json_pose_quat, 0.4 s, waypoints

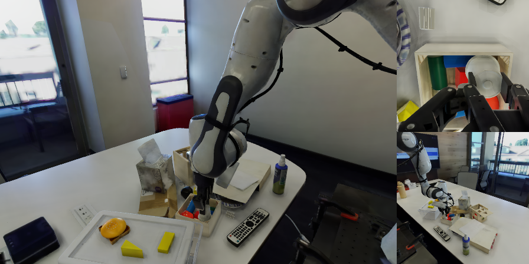R 538 46 91, -1 -1 -100, -27 96 0, 33. Camera 149 530 629, 60 -71 -37, -77 -63 -3
{"arm": {"position": [0.538, 0.046, 0.091], "rotation": [0.003, 0.138, -0.990, 0.003], "gripper": 0.033}}

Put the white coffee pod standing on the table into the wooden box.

{"arm": {"position": [0.548, 0.047, 0.079], "rotation": [-0.007, 0.137, -0.991, 0.006], "gripper": 0.000}}
